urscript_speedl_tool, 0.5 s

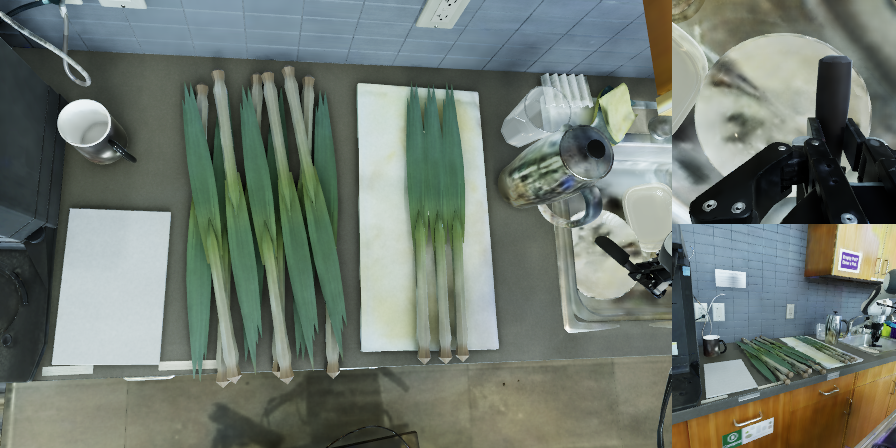R 743 855 74, 1 100 -1, -68 0 -73, 21. Camera 998, 14 97 18, 99 -14 0

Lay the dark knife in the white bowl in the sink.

speedl(in_tool([0.014, -0.033, 0.117, 0.00, 0.00, 0.05]), a=5)
rq_move(255)
